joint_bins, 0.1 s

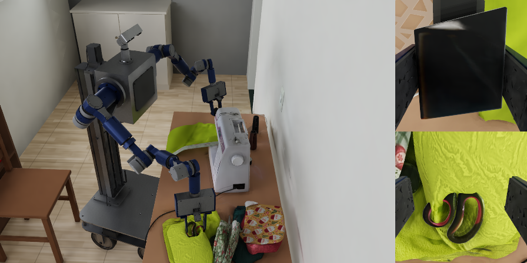R joints -38 81 124 -61 -24 105 21, 554 -522 144, 3 -5 -100, -85 -53 0, 66. L joints -103 -53 119 -139 -41 110 -23, 361 377 136, 20 -12 -97, -51 -86 0, 52. Camera 907 -1476 1309, -28 78 -56, 94 34 0

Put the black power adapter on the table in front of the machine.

128 128 128 128 128 128 128 198 127 126 135 123 130 132 126 90
